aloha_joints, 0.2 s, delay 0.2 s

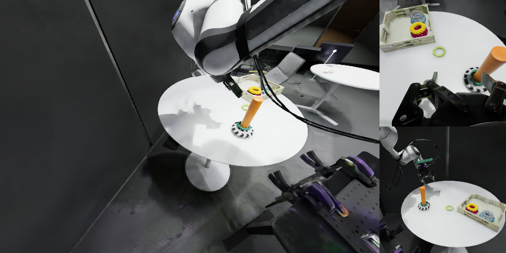R joints 27 41 0 -83 -37 94 -40, 614 132 185, -7 -71 -70, -99 15 -5, 87. Camera 278 509 437, 63 -29 -72, -42 -91 1
[0.463, 0.707, 0.006, -1.446, -0.646, 1.648, -0.697, 1.00]

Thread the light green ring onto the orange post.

[0.381, 0.822, -0.025, -1.194, -0.559, 1.490, -0.777, 0.99]
